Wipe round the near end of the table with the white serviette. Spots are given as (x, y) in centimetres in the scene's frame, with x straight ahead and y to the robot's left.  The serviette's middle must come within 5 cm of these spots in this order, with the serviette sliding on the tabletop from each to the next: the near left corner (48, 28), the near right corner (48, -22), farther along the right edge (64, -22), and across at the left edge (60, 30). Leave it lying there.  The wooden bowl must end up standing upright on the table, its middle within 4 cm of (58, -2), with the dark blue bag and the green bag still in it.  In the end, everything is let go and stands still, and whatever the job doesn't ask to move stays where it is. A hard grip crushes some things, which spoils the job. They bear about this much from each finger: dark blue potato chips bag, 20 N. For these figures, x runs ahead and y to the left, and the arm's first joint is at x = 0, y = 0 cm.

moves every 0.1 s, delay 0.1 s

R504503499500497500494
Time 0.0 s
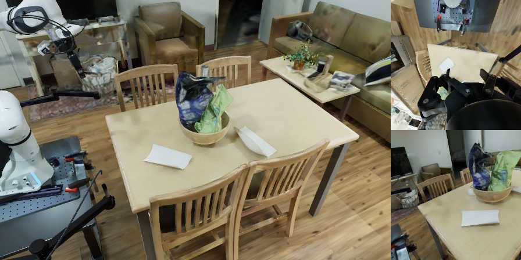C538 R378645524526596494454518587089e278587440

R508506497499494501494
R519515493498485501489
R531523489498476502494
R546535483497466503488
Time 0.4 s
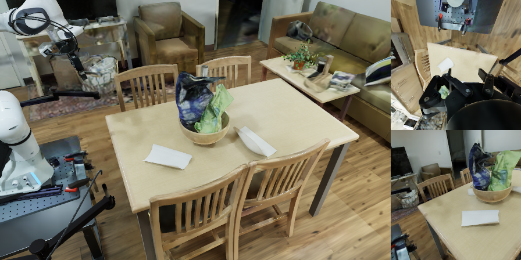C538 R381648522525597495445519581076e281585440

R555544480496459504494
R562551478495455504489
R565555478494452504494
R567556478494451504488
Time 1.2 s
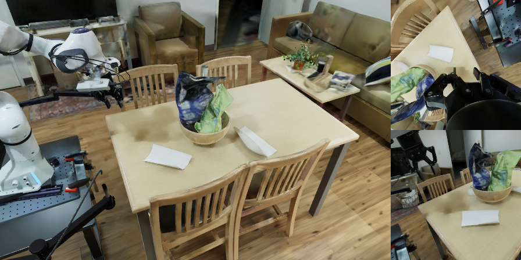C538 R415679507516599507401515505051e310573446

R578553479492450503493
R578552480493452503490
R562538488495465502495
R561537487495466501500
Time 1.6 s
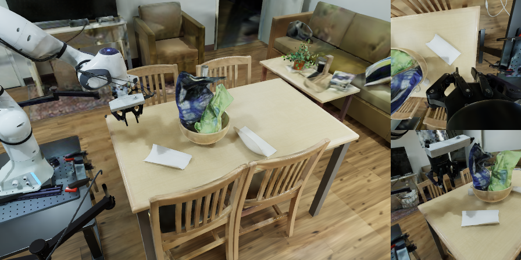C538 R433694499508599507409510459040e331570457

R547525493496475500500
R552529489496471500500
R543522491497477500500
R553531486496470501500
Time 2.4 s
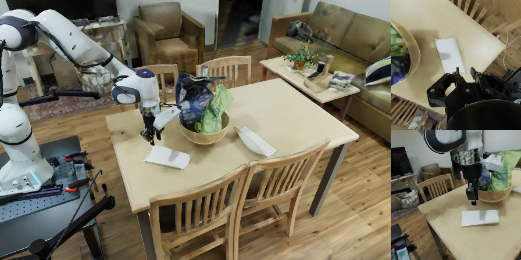C538 R459715490502600502449503414040e361581481

R539573493498481502500e565549511
R530566498499488501500e553543499
R522547501501494499500
R517529500501496499500
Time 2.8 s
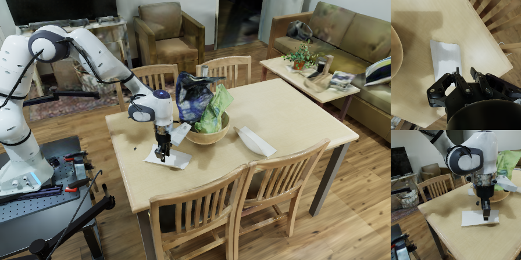C538 R466737488498600499462499408040e376593485

R514511501501497498500
R512500502501497498500e506503490
R510496502501497498500e503499490
R509495500
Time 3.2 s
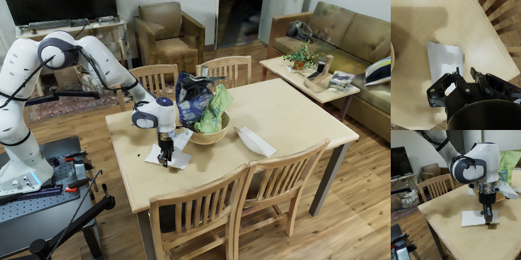C538 R467741488498600500464499407040e381597484

R508495499
R507495499
R505496500
R502497500
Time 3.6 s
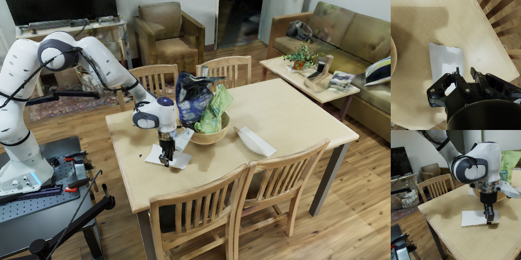C538 R469740488499600500465500406040e381597483

R500497500
R499498500
R499498500
R498498500
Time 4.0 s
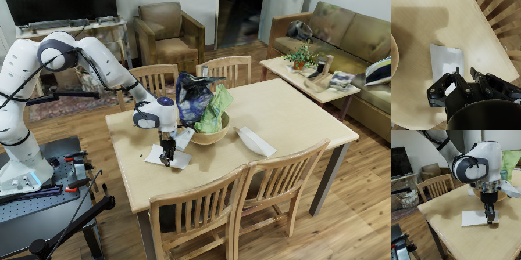C538 R470740488500600500465500406040e382597482

R498499500
R498500500
R497500500
R497500500
R497500500
R497500500
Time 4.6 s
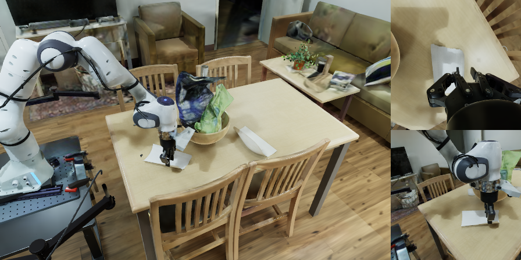C538 R470739488500600500465500406040e381597482

R498500500
hold
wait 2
R500503502500502500500
R501506504
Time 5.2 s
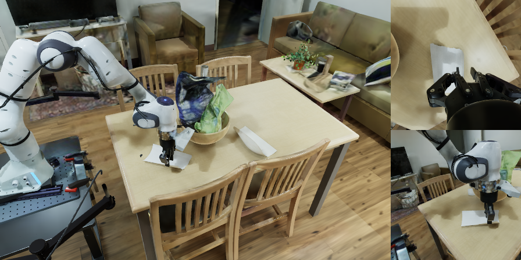C538 R469739488500600500464500407040e381597482

R502516506500503500500
R503524508499504500500e515515494
R504527507499503500500e517517491
R506528504
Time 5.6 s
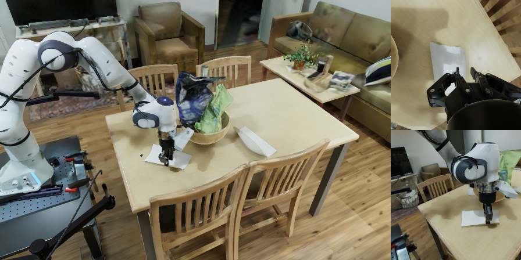C538 R468742491499600500462499408040e382597482

R509522500
R510515498
R511511499500501498460
R512508501500500498460
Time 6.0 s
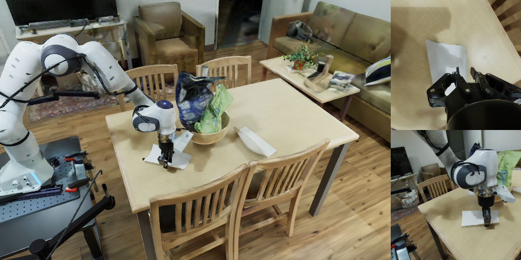C538 R467745490498600500461499408037e384599480

R511508501500500499463
R510508501500500499473
R509508500500500499483
R507507499500500499493
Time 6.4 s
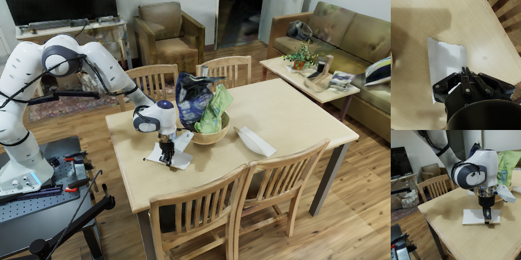C538 R469746491499600500461500408002e385600480

R504505499
R502502500
hold
R500498501
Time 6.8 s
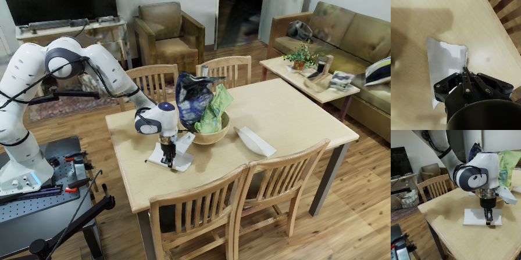C538 R470748490500600500461500408002e386602480

R499498500
R498498500
R498498500
R498499500
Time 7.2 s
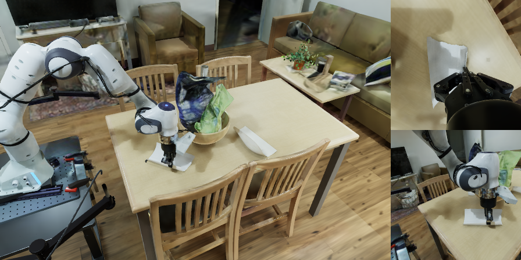C538 R470748491500600500461500408001e386602480

R498499500
R498499500
R498499500
R498499500
R498498500
R498499500
R498499500
R498499500
R498499500
R498499500
R498499500
R498498500
R499499500
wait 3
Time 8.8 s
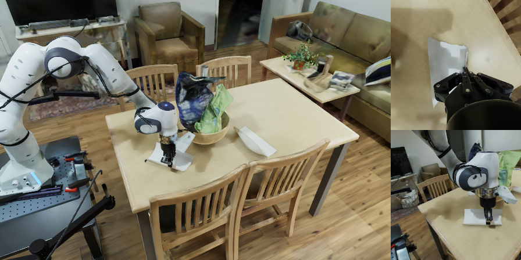C538 R470747491500600500461500408001e386601480

hold
R497498504
R493496509
R482494522
R472492534e486485504
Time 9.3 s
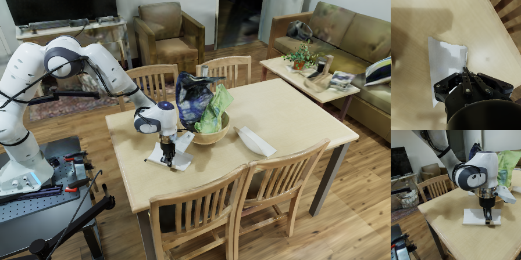C538 R468747492500600500462500408001e385600481

R458494550e481482509
R448495560
R441496564
R438497566
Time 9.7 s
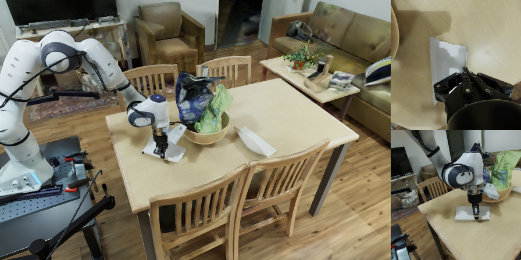C538 R455746510499600501463500407001e380596485

R438497566
R440497565
R442496564
R444497564
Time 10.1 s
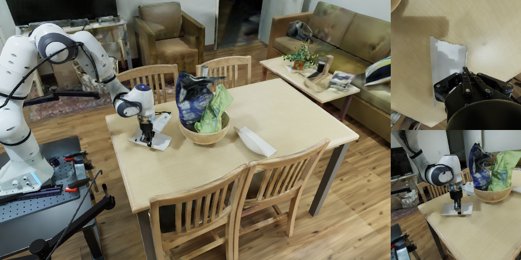C538 R435746532499600500463500407001e372593494

R445497563e478495521
R446498564e479498521
R453498556500503500498
R461498549500503500498
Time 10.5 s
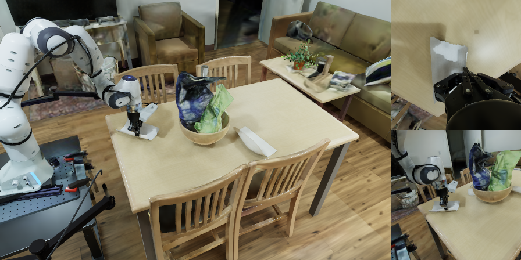C538 R417746552499600500463500407001e365592501

R475499535500503499498
R486499524500503499498
R499500508499505499498
R508500496499507499498
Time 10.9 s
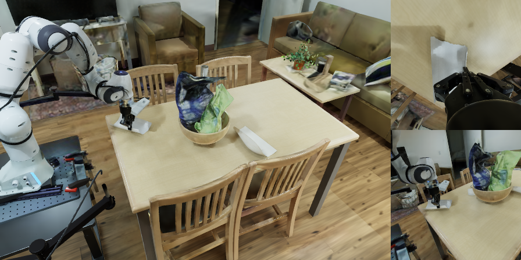C538 R408745561498600501463500407001e362592504

R517500478499512499498
R522500462500517499498
R528499442500521499498
R531498428500523499498
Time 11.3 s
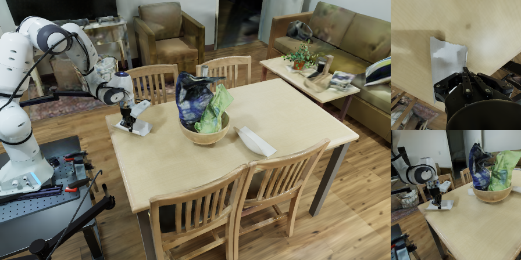C538 R412746553499600500452499412001e363591502

R532497419500524500498
R532496417501524500498
R531496417501524499498
R531496418501523499498
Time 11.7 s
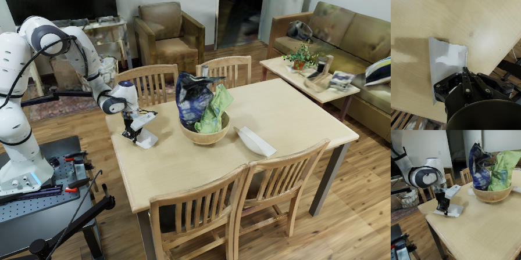C538 R422746528499600499433499426001e366588493

R531496418501522499498
R532496419501521499498e513496464
R533497418501520499498e514498463
R534497418501518499498
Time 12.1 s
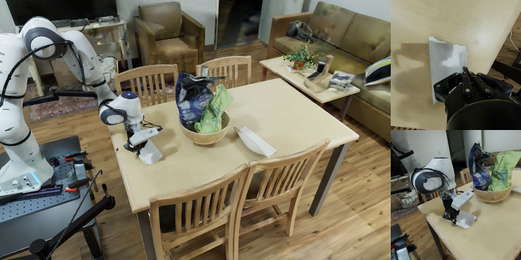C538 R430746502499600500418499443001e370587483

R534498418501513500498
R534498419501508500498
R536498420501505500498
R538499421
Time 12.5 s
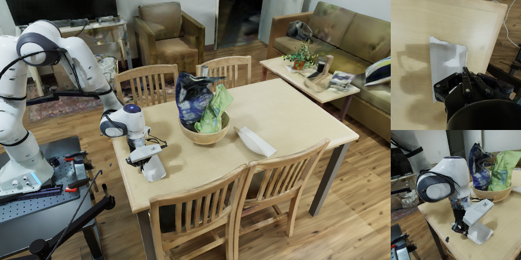C538 R438745477500600500412500453001e373587472

R535501430
R532504439
R526506457
R521508471
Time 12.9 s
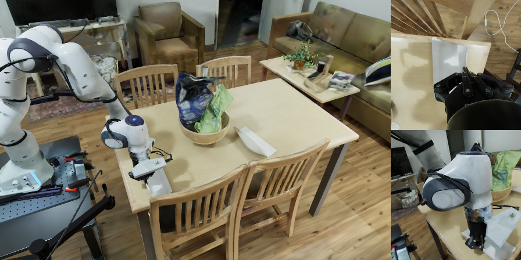C538 R446743456501600500411501454001e375588464

R515508486
R512508494
R509507498
R508506498
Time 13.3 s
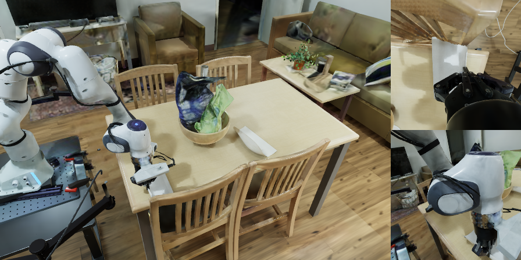C538 R447744453501600500411501454001e377589462

R508506498
R508505498
R508505498
R506504498
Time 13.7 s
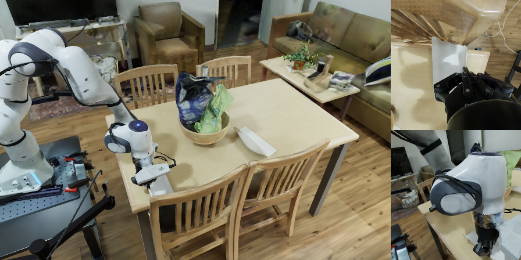C538 R449745453500600501411500454001e378590462

R503503498
R501502498
hold
R499499500
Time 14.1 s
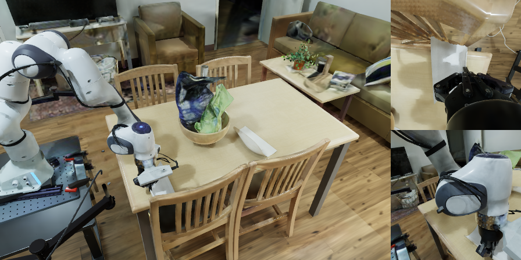C538 R450746452499600501411500454001e379591462

R498498501
R499498501
R498498501
R499498501
R498498501
R498498501
R498498501
R498498500
R498498500
R498498500
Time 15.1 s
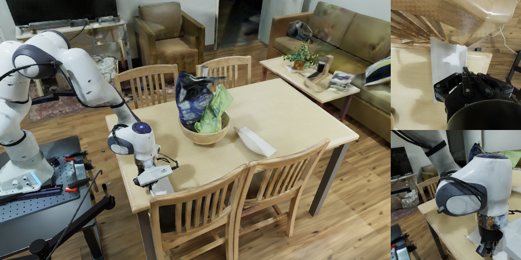C538 R450746453499600501411500454001e379591462

R498498500
R498498500
R498499500
hold
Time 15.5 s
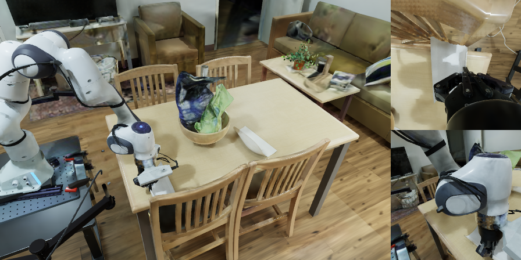C538 R450745453499600501411500454001e379591462

hold
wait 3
R506500502
R511500505
R527500511
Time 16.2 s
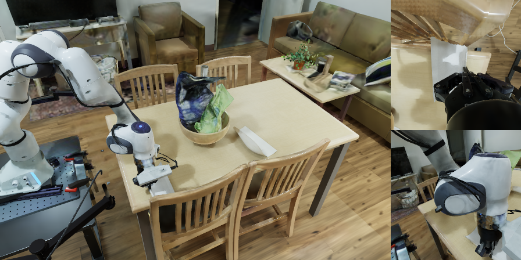C538 R449745453499600501412500453001e379591463

R542501517
R563503525
R577507530
R581512531499501501498
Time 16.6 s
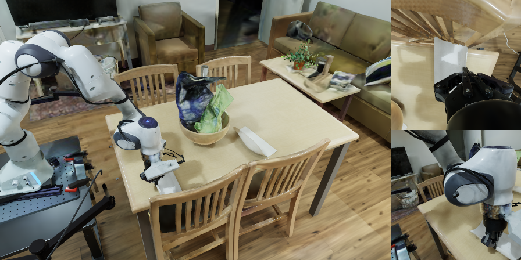C538 R461742460500600502412501452001e381593465

R580516529
R564518527
R550518525
R527517529498501501498
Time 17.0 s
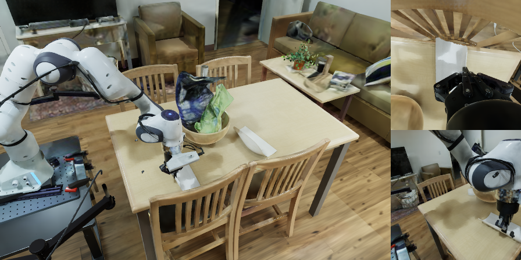C538 R479742470500600502412501452001e387601469

R510515534
R491513546
R477511557
R466509567498501500498e490493522
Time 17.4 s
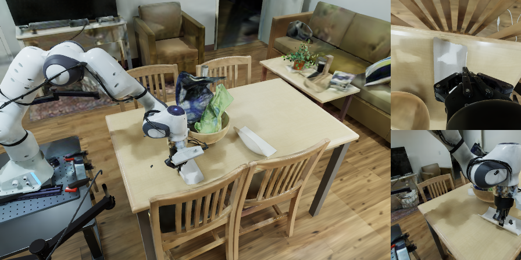C538 R479744483499600502413500451001e389603475

R458507572e486489523
R455503573
R454500572498500498498
R454499571
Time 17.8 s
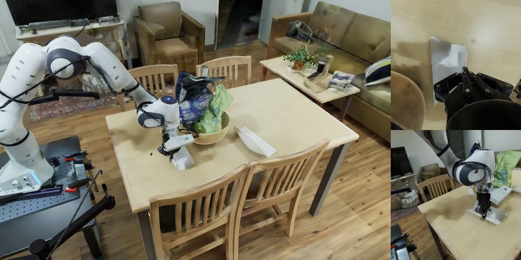C538 R466746507498600501413499451001e385601484

R455499571
R455500571
R456501571
R457502571
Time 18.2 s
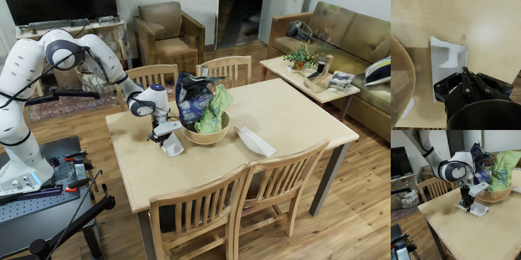C538 R452745531498600500413498450001e378599493

R458502572
R459502572
R460502573e488506524
R463502573500500497498e489509524
